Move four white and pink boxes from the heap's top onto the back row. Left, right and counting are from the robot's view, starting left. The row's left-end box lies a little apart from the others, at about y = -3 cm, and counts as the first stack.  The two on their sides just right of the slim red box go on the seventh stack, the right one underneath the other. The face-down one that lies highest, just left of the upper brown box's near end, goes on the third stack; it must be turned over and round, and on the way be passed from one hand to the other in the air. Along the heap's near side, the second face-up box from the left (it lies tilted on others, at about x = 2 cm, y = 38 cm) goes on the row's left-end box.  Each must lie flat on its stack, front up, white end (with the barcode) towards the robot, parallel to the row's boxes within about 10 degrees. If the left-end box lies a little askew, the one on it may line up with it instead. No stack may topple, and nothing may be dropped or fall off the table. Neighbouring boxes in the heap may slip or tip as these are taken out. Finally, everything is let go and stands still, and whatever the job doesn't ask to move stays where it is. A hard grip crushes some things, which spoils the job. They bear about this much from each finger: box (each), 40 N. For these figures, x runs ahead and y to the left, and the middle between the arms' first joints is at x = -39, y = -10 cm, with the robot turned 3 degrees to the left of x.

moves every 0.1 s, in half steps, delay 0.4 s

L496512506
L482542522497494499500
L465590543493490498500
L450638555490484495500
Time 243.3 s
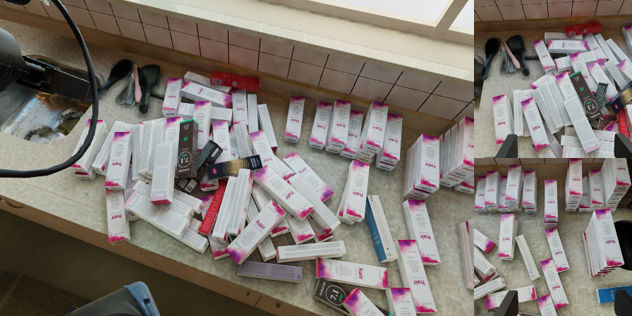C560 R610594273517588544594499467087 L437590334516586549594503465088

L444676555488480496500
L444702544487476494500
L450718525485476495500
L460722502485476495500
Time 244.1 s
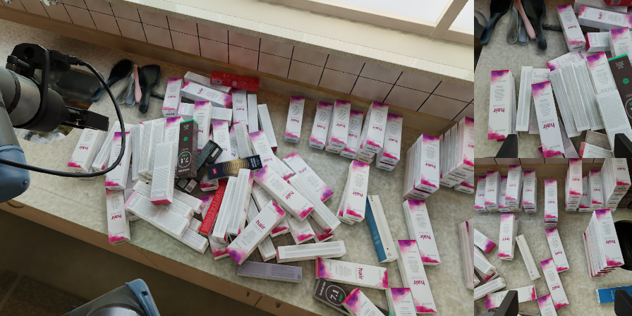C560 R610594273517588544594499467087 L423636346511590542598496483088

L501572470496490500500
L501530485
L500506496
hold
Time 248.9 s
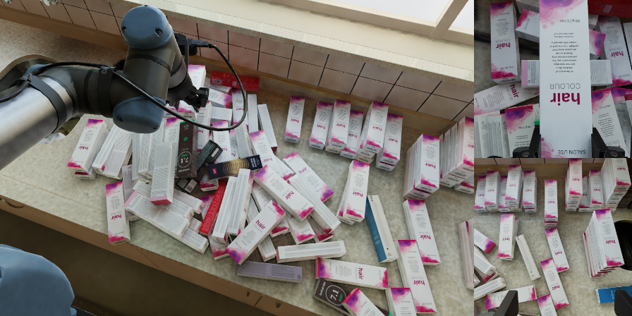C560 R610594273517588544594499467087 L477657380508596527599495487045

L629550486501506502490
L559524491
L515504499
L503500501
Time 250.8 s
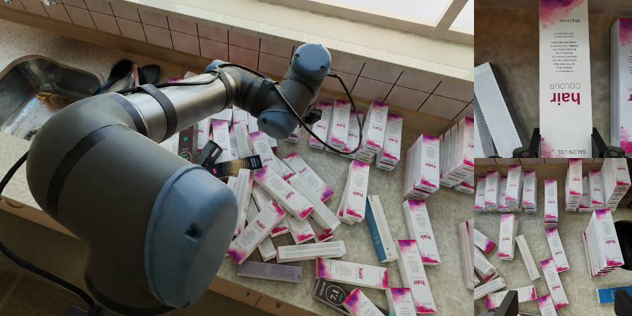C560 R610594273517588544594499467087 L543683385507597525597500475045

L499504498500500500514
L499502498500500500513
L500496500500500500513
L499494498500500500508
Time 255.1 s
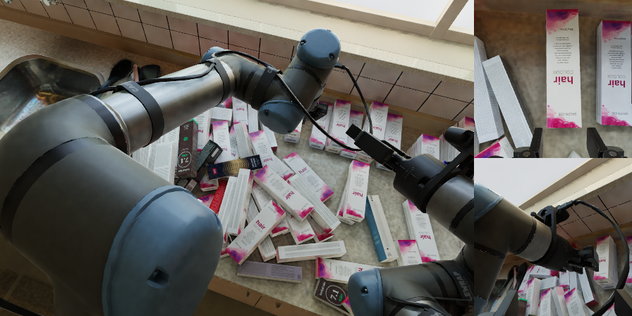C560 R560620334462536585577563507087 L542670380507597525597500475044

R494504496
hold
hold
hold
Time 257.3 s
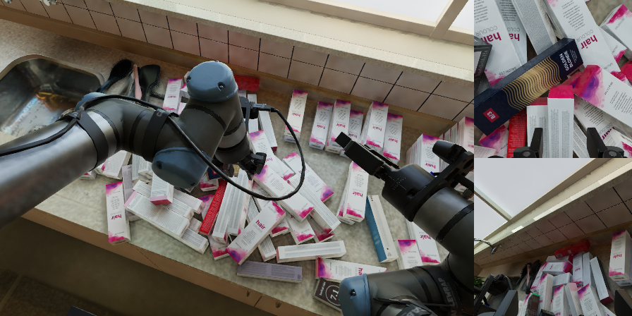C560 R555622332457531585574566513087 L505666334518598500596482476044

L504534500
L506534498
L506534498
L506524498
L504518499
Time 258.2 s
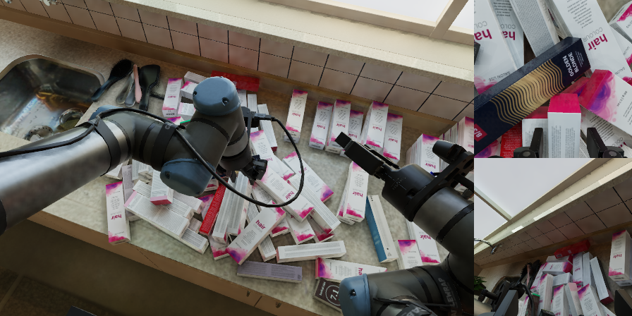C560 R555622332457531585574566513087 L506674335518598500596482477044

L500504500500500500460
L499502498500500500460
L499502498498500501472
L497488499498500501473
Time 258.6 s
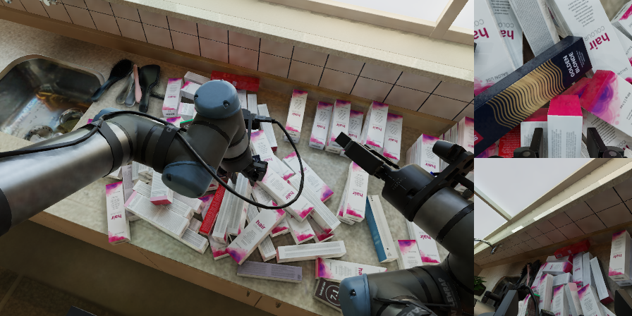C560 R555622332457531585574566513087 L507676334518598500596482477043

L496474500498500501474
L492442501502500499474
L490422502
L512406515499496492490
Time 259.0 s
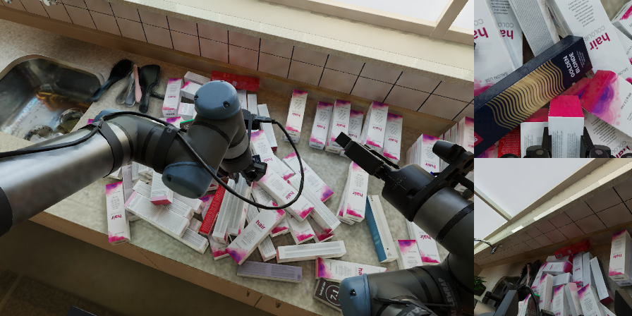C560 R555622332457531585574566513087 L507676334518598500596482477027

L535406530496494484490
L563412543495488474490
L573422546493488470490
L580428547493486469490
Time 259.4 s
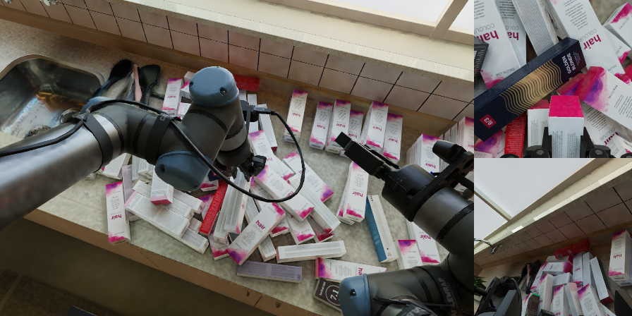C560 R555622332457531585574566513087 L505667334519598500596482478027

L578430550493486469490
L578430548493484469490
L578428550492484467490
L580428549492486467490
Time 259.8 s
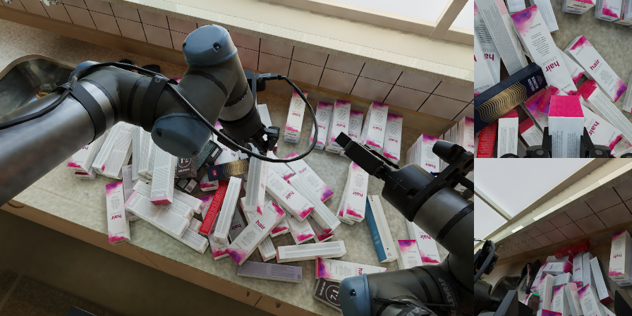C560 R555622332457531585574566513087 L516651341534594498593467485027

L580428549492486467490
L580428549493486469490
L578426550493486469490
L551454532496490478490
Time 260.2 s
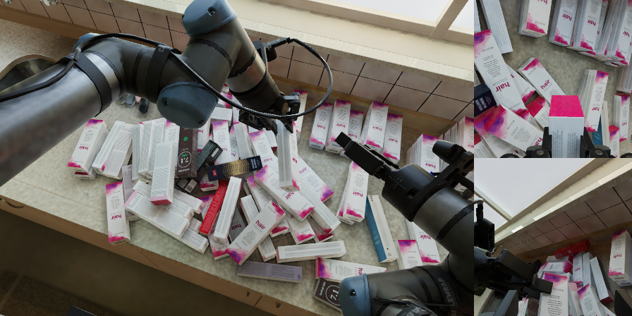C560 R555622332457531585574566513087 L531638350552585497585448496027

L522480513498496490490
hold
hold
hold
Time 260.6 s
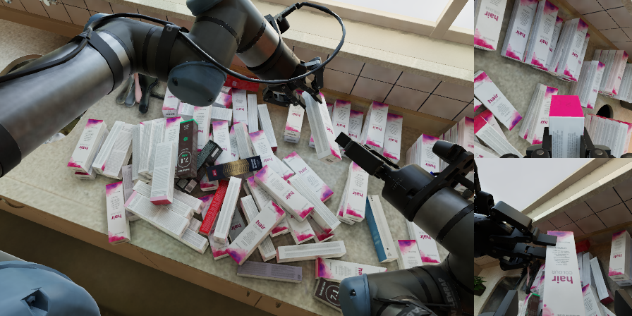C560 R555622332457531585574566513087 L544626359568573499573432505027

hold
hold
hold
L510484503499500498490
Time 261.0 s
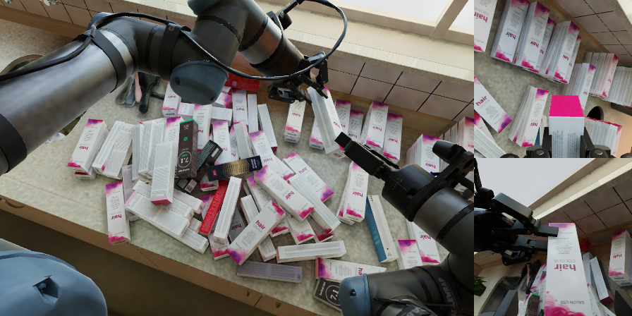C560 R555622332457531585574566513087 L546625359570572499572431507027

L520472503499500496490
L525472504
L520484501499500496490
L511492502
L507496502
L504500500
hold
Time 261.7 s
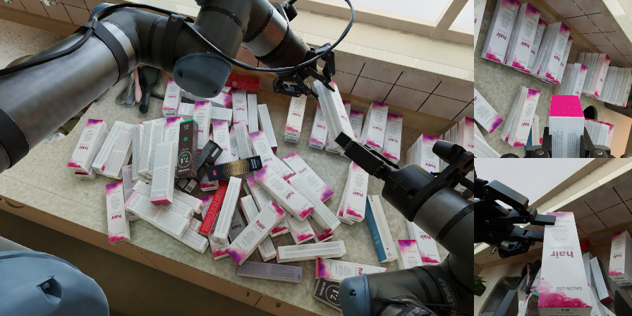C560 R555622332457531585574566513087 L549620360571571499570429507027

hold
hold
hold
hold
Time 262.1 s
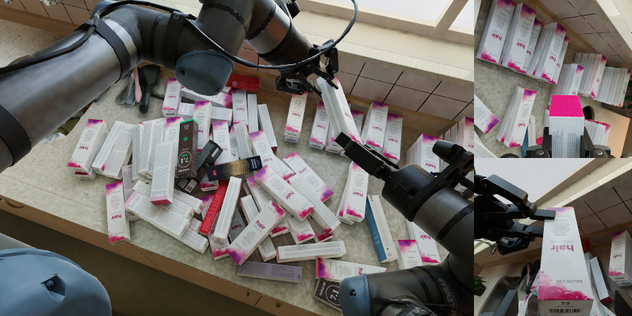C560 R555622332457531585574566513087 L550619360571570499570429507027

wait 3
R500500500501500502460
R502500499501500502460
R502500499501500502460
R502502499500500500460
R500502500500500500460
R500502500500500500460
R500502500500500500460
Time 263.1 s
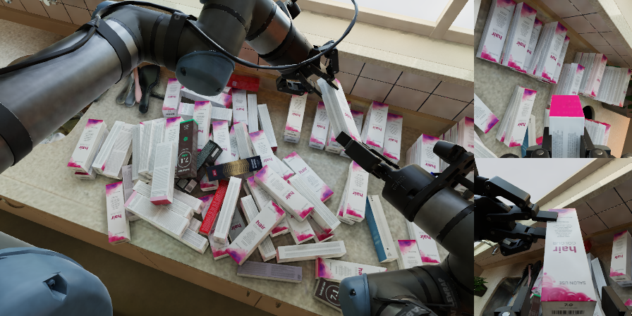C560 R555622332456530585573567514061 L550620360571570499570429507027

R500502500500500500460 L498498501500500500536
L498496501500500500535
L498498501500500500536
L498498501500500500527
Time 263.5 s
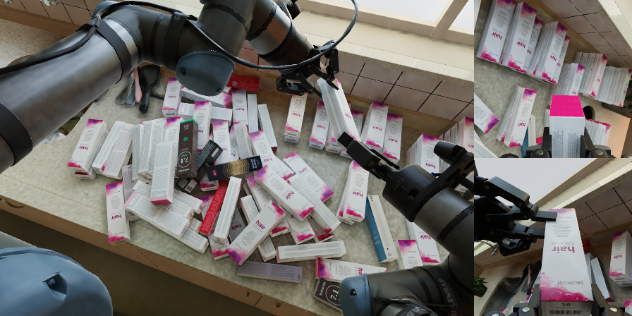C560 R555622332457530585573567514045 L550620360571570499570429507027

L498498501500500500514
hold
hold
hold
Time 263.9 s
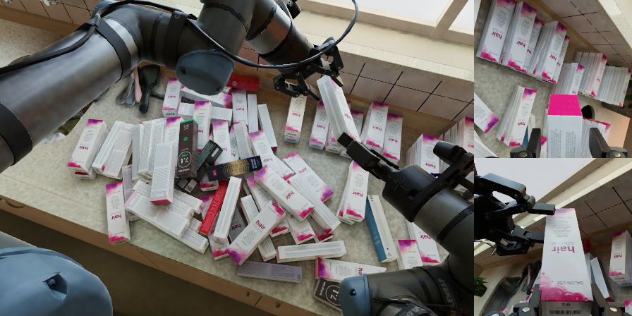C560 R555622332457530585573567514045 L550619360571570499570429507055

hold
R515512507500504494490
R558542525501516480490
R619586545501530461490
R675622552498542443490
R711642539493548430490
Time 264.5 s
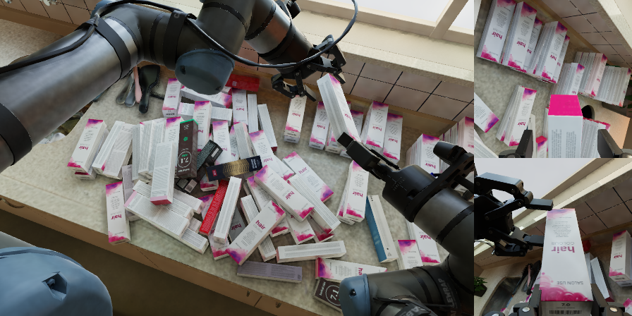C560 R555622332457530585573567514045 L550619360571570499570429507063

R723642513487548426490
R711630487482542430490
R674604474481534443490
R614566474486522463490
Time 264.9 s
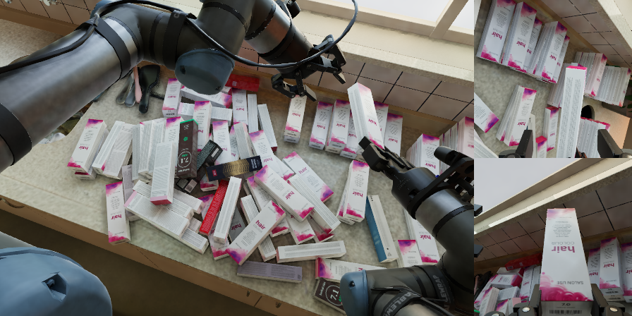C560 R578638340483539591589546498045 L550619360571570499570429507063

R552528485492510484490
R513506495
hold
hold
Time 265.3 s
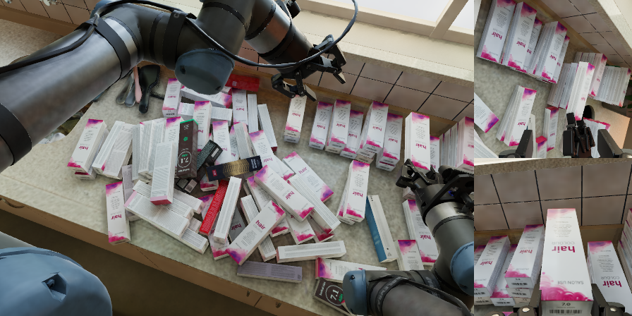C560 R613660338523547586596505472045 L550619360571570499570429507063

hold
R511504500
R520510501
R528516500
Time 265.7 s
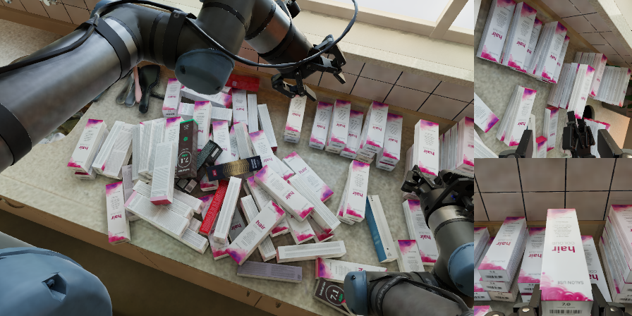C560 R617663337527548584595500469045 L550619360571570499570429507063

R528518500
R529518498502498499490
R525520499
R523522500
R519520499
